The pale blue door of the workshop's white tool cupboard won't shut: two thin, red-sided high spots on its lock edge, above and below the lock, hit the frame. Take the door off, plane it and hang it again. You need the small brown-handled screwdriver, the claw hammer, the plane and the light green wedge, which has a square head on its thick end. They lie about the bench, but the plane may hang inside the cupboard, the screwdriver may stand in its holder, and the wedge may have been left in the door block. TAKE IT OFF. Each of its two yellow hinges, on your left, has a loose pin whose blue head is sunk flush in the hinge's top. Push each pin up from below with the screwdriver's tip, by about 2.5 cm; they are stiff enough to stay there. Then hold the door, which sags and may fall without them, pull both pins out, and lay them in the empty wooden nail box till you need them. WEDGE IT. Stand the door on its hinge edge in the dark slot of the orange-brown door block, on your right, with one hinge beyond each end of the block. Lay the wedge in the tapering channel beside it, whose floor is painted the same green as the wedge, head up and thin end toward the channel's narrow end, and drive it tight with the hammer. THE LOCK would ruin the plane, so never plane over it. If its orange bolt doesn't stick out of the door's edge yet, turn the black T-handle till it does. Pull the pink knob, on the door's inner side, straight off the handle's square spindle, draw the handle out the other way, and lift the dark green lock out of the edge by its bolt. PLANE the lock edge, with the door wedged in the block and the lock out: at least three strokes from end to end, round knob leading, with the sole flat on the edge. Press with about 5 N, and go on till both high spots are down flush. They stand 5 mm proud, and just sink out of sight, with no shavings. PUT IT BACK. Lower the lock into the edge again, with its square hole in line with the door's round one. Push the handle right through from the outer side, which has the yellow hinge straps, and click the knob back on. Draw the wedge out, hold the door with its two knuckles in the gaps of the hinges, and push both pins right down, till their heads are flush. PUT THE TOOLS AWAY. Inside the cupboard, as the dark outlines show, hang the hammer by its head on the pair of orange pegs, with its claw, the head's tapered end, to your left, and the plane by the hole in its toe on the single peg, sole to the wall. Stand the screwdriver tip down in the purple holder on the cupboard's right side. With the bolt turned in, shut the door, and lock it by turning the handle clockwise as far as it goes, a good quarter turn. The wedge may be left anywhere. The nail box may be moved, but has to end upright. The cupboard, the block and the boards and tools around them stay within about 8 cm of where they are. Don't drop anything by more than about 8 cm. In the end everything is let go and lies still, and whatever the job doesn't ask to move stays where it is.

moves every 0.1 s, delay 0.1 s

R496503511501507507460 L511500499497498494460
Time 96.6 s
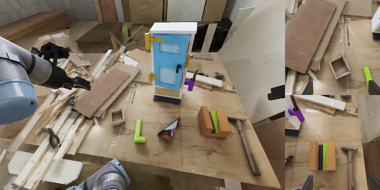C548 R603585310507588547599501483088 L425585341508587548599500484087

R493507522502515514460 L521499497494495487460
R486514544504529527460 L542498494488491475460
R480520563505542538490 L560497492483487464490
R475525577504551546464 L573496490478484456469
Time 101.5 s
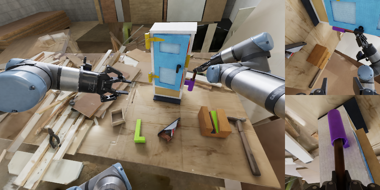C548 R569618400447571547426490433017 L479582334582552526539418542045

R500439499
R500438498
R502448480511486491490
R504459462521472482490
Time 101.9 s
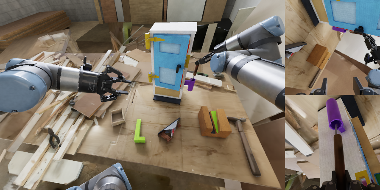C548 R569604400447571547427490433017 L479582334582552526539418542045

R506474442532457471490
R508486426540446463490
R505495418545439458490
R502499414548435456490
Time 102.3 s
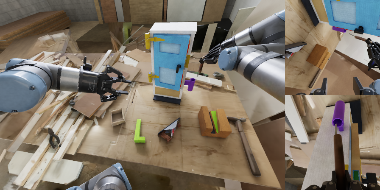C548 R570597389447571547451520415017 L479582334582552526539418542045

R491502413550432454490
R482503413552430452490
R472504413554428451490
R463504413555426450490
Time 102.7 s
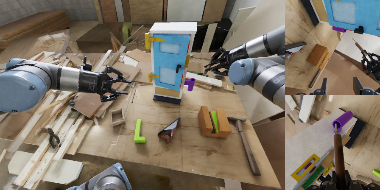C548 R569597371448571547507559420017 L479582334582552526539418542045

R452504414556425449490
R444505415556424448490
R433505420555426449490
R425505425553428451490
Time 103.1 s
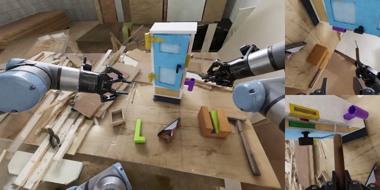C548 R560597352448571547566569469017 L479582334581552526539418542045

R420505430551431453490
R418504435548434455490
R416506453542443461490 L514509505
R415508469537451466490 L528518510
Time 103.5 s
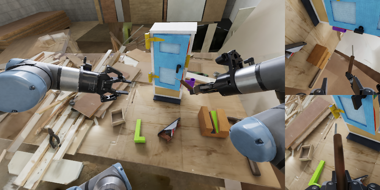C548 R541598335448571548585535540017 L479582334581552526539418542045

R426510490526465477490 L541526514
R437510506517478485490 L550531517
R457508510509488492490 L541525513
R473506509504494496490 L530517508
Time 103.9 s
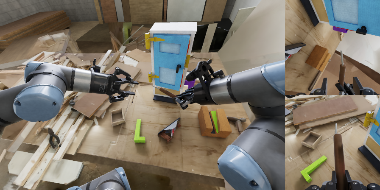C548 R523601331448571548571503571017 L486588338581552526539418542045

R485502506502497498490 L518510504
R493501503 L509505502
R497500502 L504502501
L502501501
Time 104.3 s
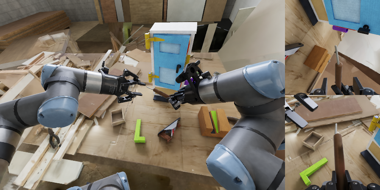C548 R518602332448571548568500573017 L492591339581552526539418542045

hold
hold
hold
hold
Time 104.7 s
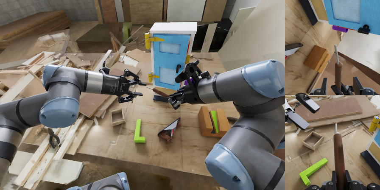C548 R517602333448571548568499574017 L492591339581552526539418542045

hold
L505503503497505498500
L510507506495510495500
L523515512491518491500
L534522516488524487500
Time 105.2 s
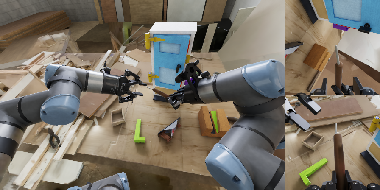C548 R517602333448571548568499574017 L493592340583551522539418542045

L537523514489521489500
L537522511492516491500
L531517507495509495500
L526513503498505497500
